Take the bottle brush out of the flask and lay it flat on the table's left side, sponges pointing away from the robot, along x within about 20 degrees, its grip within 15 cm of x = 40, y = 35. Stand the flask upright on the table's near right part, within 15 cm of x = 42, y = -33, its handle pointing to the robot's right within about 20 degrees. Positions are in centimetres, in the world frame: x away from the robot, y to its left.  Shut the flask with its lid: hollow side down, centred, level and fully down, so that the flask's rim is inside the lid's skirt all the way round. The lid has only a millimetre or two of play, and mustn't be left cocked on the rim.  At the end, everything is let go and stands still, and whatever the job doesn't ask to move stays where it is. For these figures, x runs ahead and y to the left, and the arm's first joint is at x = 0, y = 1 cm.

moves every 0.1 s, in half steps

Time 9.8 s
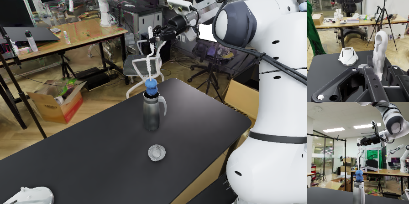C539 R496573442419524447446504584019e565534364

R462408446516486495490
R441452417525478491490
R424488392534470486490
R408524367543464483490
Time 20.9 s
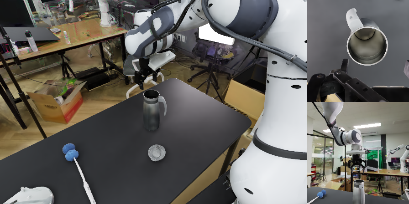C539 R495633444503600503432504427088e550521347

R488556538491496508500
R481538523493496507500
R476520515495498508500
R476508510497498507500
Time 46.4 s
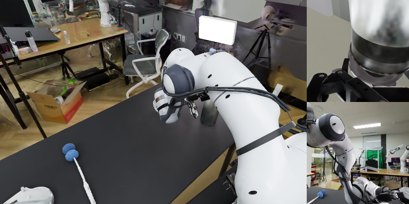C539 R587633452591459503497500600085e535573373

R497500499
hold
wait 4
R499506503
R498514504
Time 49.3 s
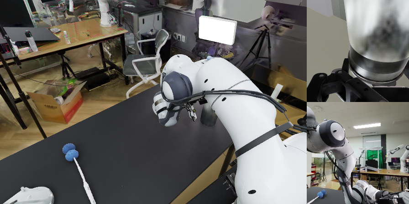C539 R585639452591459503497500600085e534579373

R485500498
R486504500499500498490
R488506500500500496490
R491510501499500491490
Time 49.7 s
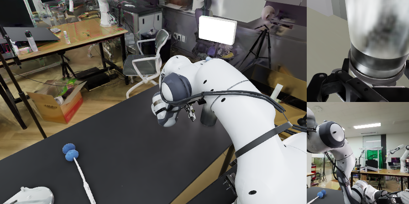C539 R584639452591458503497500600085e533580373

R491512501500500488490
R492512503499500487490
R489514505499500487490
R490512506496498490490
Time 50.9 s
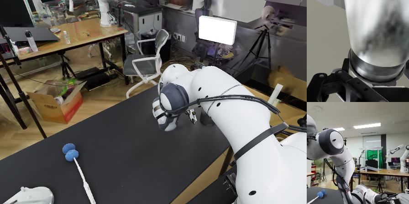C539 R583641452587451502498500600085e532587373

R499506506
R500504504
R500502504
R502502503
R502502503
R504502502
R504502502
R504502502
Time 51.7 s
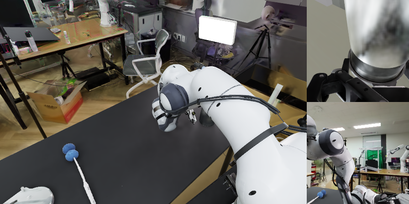C539 R582641452587451503497500600085e532587373

R501500502501500502514
hold
hold
hold
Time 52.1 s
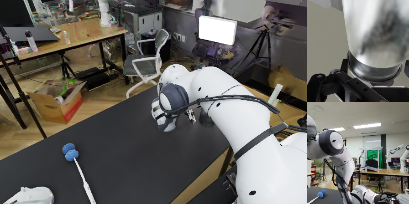C539 R582642453588453504496501600088e532587373

R487490494
R471486495
R451484493
R438482491501502494500
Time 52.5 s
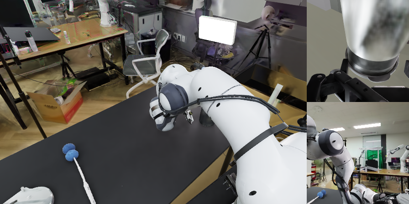C539 R578642453589454505495501600088e531588372

R440482488500504493500
R447482486500504493500
R457484484502506492500
R464484484502506492500
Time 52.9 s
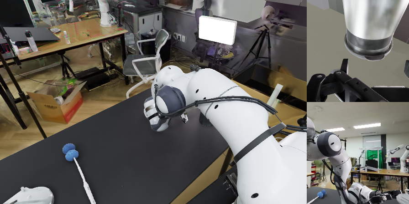C539 R571641454589454506494501600088e529589371

R471486483503506493500
R472486482503506493500
R472486482503506493500
R472486482503506493500
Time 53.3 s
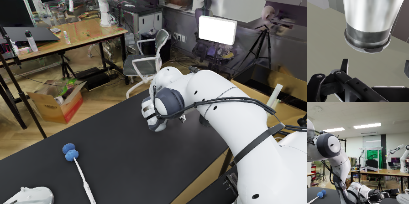C539 R568641454588454506494501600088e528590370

R472486482503506493500
R477488481503506493500
R484488482503506493500
R488490481501506494500
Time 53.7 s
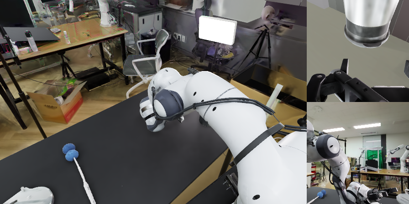C539 R566640454588454506494501600088e527590370

R493490481501506494500
R493490481501506494500
R493490481503506493500
R492492484502506496500
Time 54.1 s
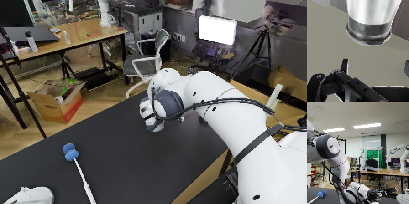C539 R565639453588452505495501600088e527591369

R495496489
R497496495
hold
hold
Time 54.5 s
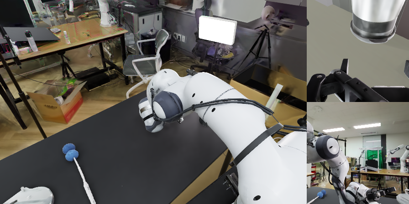C539 R564639451588452503497501600088e526591369

hold
hold
hold
hold
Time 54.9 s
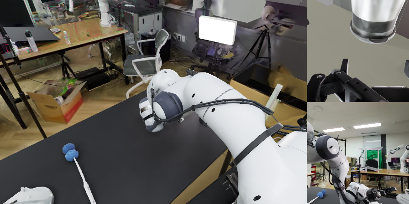C539 R565639452587451503497500600088e526592369

hold
hold
hold
hold
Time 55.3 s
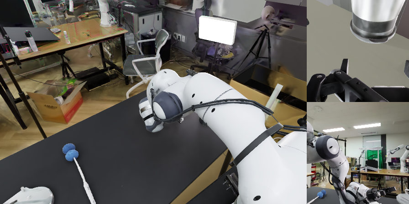C539 R565639452587451503497500600088e526592369

hold
hold
hold
hold
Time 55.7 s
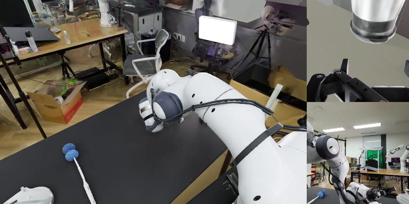C539 R565639452587451503497500600088e526592369

hold
hold
hold
hold
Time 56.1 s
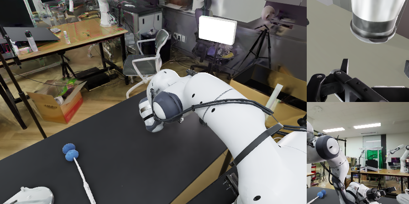C539 R565639452587451503497500600088e526592369

done
